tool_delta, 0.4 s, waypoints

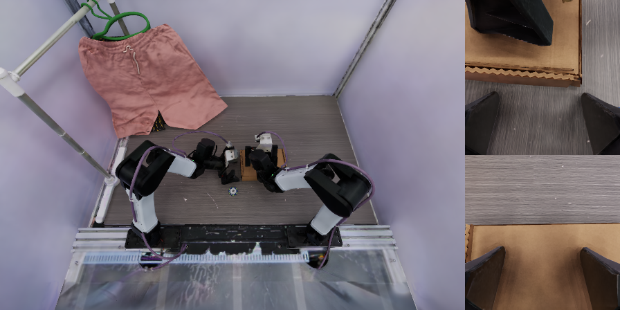R 111 805 460, 1 42 91, 100 -4 1, 78. L 8 834 398, 90 42 9, 11 -3 -99, 88. Camera 855, -1 87 49, 100 1 0

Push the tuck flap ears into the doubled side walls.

R519501507503501498501 L503493501507501499499
